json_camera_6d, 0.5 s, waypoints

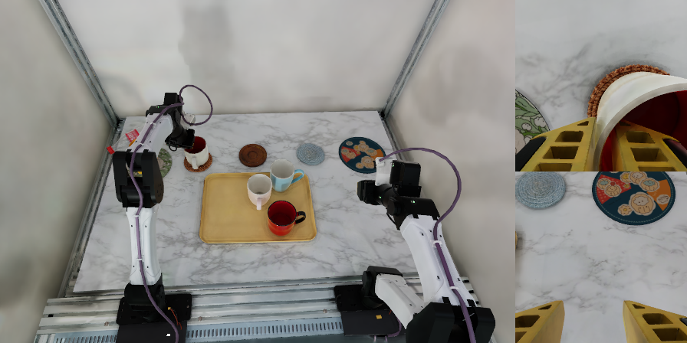R 337 46 869, -2 -16 99, 100 -2 2, 39. L -263 -97 1073, 4 26 96, 99 13 -8, 8. Camera 897, 1 -57 -82
{"right": {"position": [0.337, 0.046, 0.869], "rotation": [-0.013, -0.987, -0.158, 1.000, -0.016, 0.022], "gripper": 0.039}, "left": {"position": [-0.263, -0.097, 1.073], "rotation": [0.150, -0.955, 0.256, 0.988, 0.134, -0.078], "gripper": 0.008}}

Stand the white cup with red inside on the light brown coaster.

{"right": {"position": [0.337, 0.046, 0.869], "rotation": [-0.012, -0.987, -0.158, 1.000, -0.016, 0.021], "gripper": 0.038}, "left": {"position": [-0.262, -0.078, 1.086], "rotation": [0.149, -0.943, 0.297, 0.988, 0.129, -0.086], "gripper": 0.036}}
